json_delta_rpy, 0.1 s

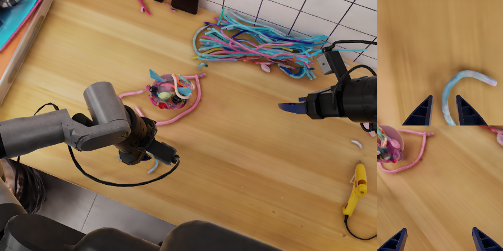R 478 -96 204, 1 60 -80, 62 -63 -47, 62. L 284 196 28, -2 -26 -97, -100 9 -1, 22. Camera 122 25 1164, 23 9 -97, 36 -93 0

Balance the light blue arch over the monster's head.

{"right": {"grip": 0.62}, "left": {"position": {"x": 0.3, "y": -0.4, "z": -1.5}}}
